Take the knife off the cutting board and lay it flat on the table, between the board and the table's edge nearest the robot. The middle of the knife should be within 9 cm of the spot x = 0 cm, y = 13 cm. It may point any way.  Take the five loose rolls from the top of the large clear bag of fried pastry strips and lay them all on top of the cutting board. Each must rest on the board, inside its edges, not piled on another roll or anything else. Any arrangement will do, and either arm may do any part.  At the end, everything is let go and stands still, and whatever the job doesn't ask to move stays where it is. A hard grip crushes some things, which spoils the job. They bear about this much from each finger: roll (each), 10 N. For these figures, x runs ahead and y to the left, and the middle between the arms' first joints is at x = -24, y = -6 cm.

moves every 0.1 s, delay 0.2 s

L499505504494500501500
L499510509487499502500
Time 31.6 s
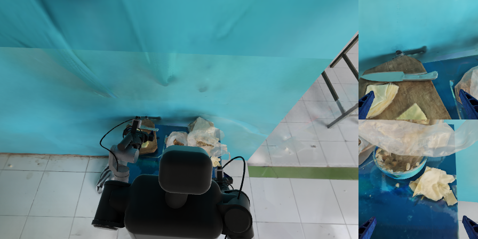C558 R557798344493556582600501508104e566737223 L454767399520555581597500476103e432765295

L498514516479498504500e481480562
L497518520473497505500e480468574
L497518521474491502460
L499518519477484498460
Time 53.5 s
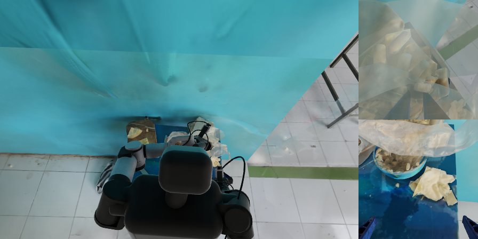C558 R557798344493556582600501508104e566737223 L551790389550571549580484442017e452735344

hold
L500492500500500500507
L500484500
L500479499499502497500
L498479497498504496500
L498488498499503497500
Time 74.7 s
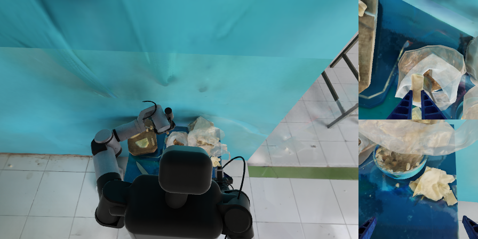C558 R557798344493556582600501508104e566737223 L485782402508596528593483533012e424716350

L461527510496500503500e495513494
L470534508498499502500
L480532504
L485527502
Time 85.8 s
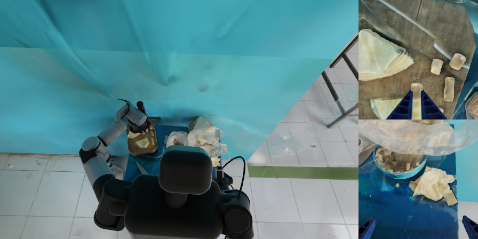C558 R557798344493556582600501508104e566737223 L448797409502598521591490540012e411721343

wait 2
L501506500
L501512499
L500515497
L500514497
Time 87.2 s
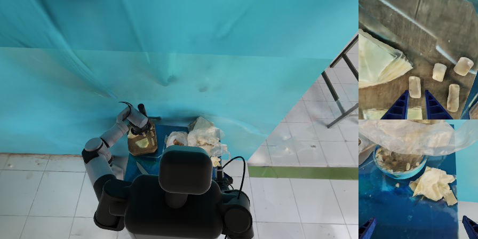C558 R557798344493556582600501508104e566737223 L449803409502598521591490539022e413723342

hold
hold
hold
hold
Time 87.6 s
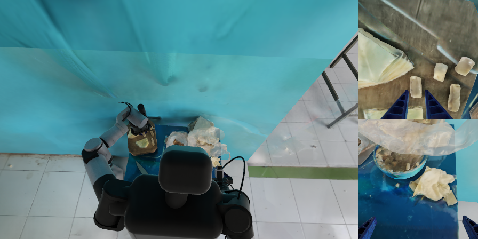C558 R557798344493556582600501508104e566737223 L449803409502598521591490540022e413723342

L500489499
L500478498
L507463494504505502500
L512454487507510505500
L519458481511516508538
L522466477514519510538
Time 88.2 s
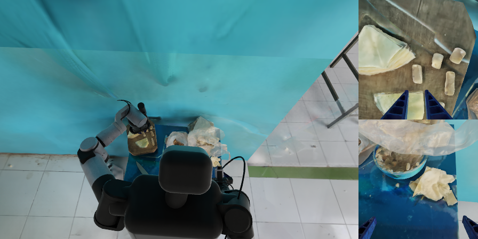C558 R557798344493556582600501508104e566737223 L449795407500598522592491538022e410720342

L520479478511516508524
L515486483507512506506
L507493491503506503500
L503498497
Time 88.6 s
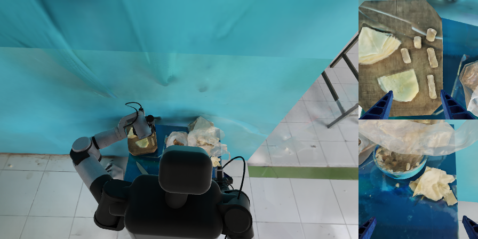C558 R557798344493556582600501508104e566737223 L456780398496591540599498515059e404715340

hold
hold
hold
hold
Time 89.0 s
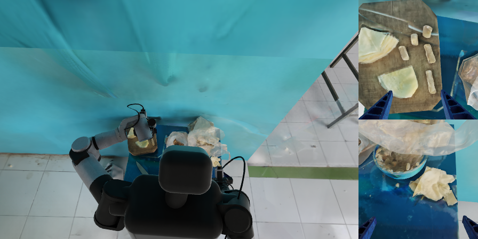C558 R557798344493556582600501508104e566737223 L457779397496591542599500511059e403714339

hold
hold
hold
hold
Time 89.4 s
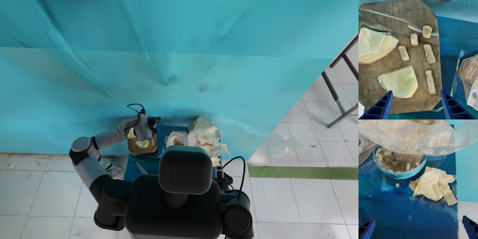C558 R557798344493556582600501508104e566737223 L457779397496591542599500511059e403714339

hold
hold
hold
hold
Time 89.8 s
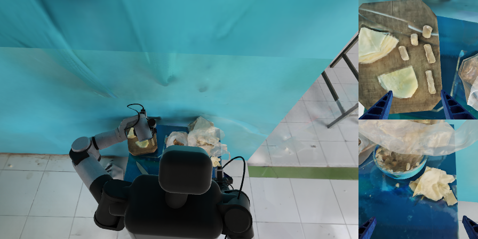C558 R557798344493556582600501508104e566737223 L457779397496591542599500511059e403714339

hold
hold
hold
hold
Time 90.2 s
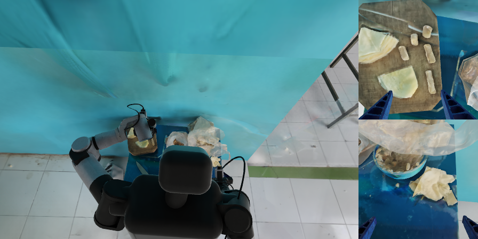C558 R557798344493556582600501508104e566737223 L457779397496591542599500511059e403714339

done
